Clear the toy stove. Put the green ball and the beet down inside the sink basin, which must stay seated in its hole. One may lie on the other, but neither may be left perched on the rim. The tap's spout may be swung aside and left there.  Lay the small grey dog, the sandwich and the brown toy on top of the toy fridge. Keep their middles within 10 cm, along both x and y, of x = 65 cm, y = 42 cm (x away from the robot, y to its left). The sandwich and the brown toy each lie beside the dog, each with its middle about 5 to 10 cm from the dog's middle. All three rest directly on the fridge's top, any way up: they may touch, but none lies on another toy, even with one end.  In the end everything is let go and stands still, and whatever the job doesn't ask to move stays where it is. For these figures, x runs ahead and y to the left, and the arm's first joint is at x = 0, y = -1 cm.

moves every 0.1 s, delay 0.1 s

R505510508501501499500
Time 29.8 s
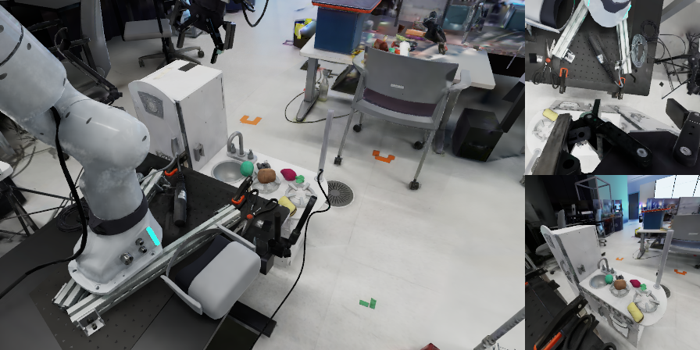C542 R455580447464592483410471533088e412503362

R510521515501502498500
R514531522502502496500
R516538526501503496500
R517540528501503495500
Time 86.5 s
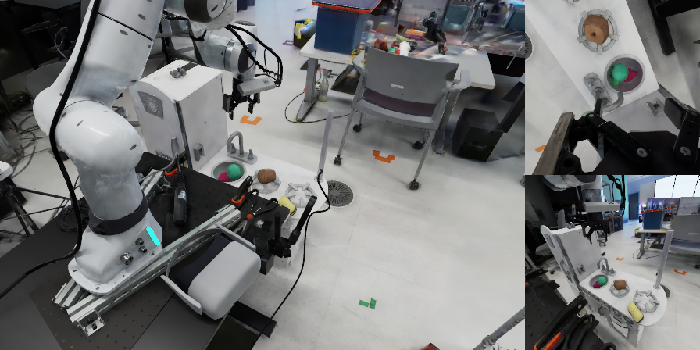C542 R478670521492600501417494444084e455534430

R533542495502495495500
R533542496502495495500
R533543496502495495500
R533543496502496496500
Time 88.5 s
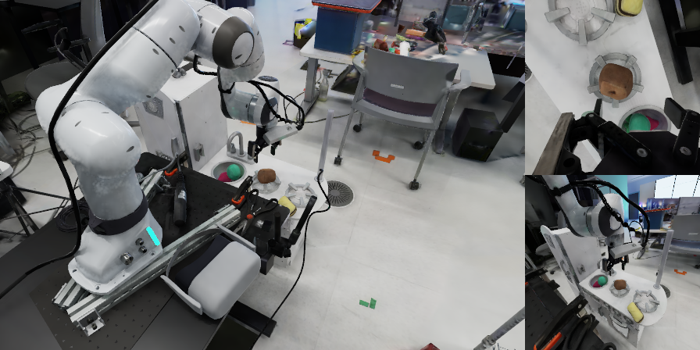C542 R500710506497600498420496440084e467559436

R510513511503497497500
R510511510502497497500
R510509510502497497500
R509508510502497497500
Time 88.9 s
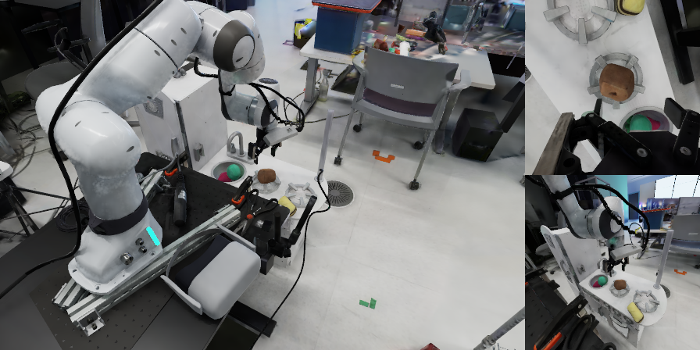C542 R501711506497600498420497440084e468561436

R509509509502497497500
R507508508502497497500
R505507506501498498500
R502504504
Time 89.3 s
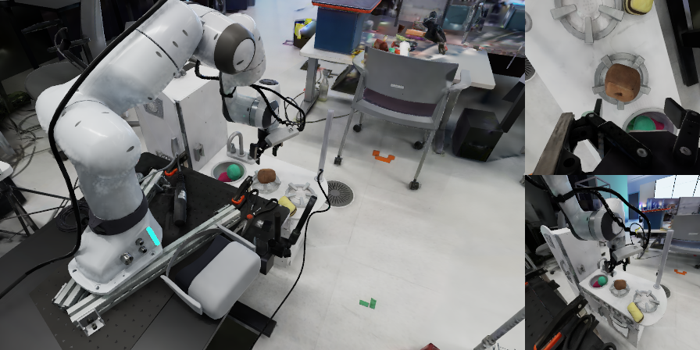C542 R502713508499600500421499439084e468563436

R501501503
hold
R500498500
R500498498
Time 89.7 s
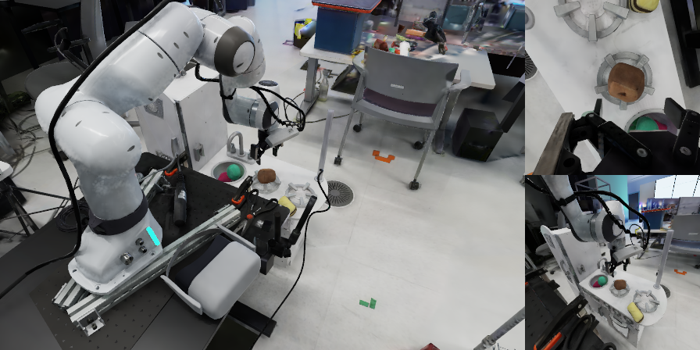C542 R503714509500600500422500438084e468564437

R499498497
R499498498
R499498498
R498498498
R498498498
R498498498
R498498498
R498498498
R498498498
R499498498
R499498499
R499498499
hold
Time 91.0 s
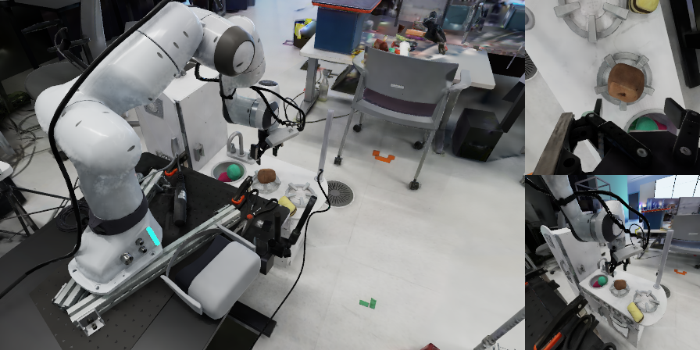C542 R503714509500600500422500438084e468564437

hold
hold
hold
hold
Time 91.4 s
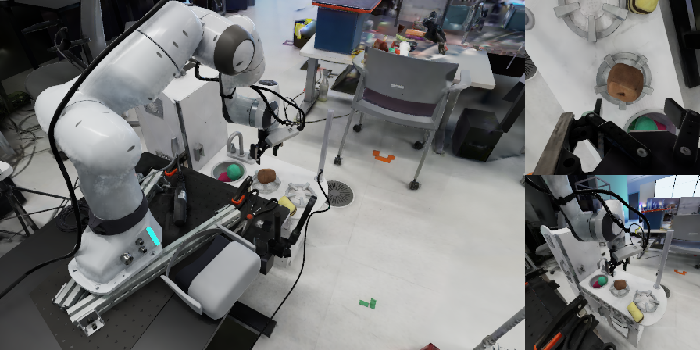C542 R503713508500600500422500438084e468564437

R500514500
R500527500
R500541500
R502553503
R504558507
R506559510
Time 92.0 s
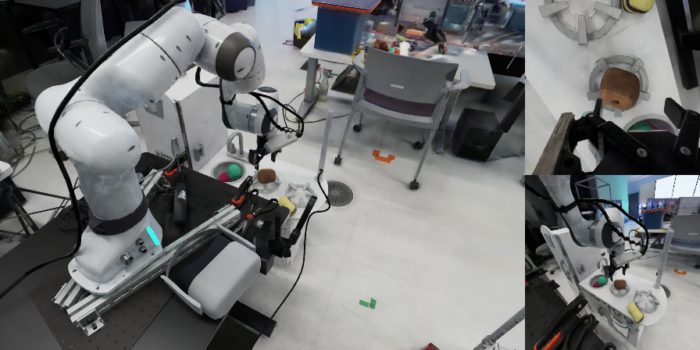C542 R501721506498600498421498438084e468569438

R507551511502499498500
R507543512502499498500
R508529512502499498500
R508519512502499497500
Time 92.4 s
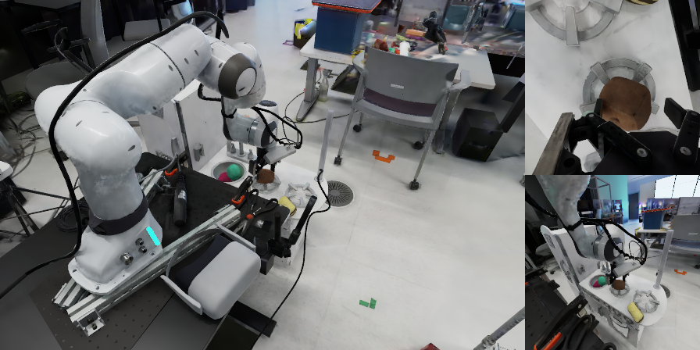C542 R501733506498600498421497439084e469580439

R507513511502498498500
R506510509502498498500
R505510508501498498460
R505510507501498498460
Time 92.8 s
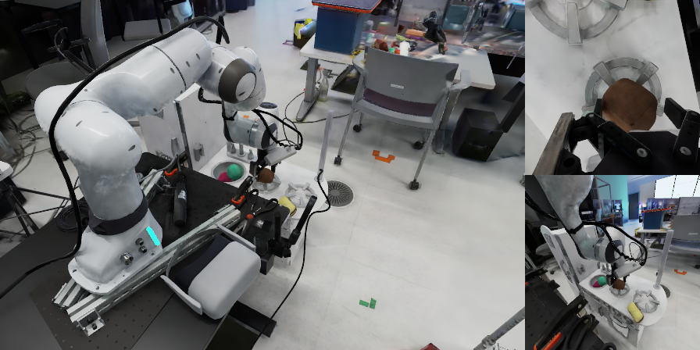C542 R502735507498600499421498439083e468583439

R504510506501498498460
R502508504501499499460
R501506502501499499460
R501505501501500500460
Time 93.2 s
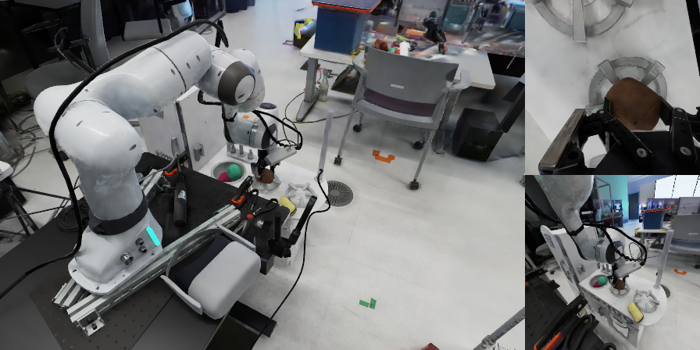C542 R502736508500600499421499438064e468584440

R501505501501500500460
R501505501
R501505501
R501505501
R501505501
R501490501
R501475501
R501455500
R500437499
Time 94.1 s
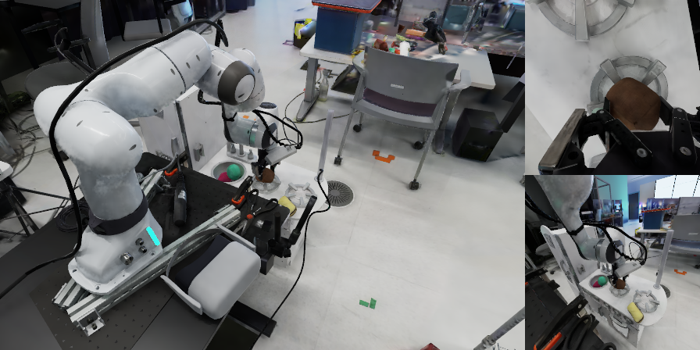C542 R503735509500600500422500438064e468583440

R497444494
R493458490
R489474485498501503490
R488486484497501503490
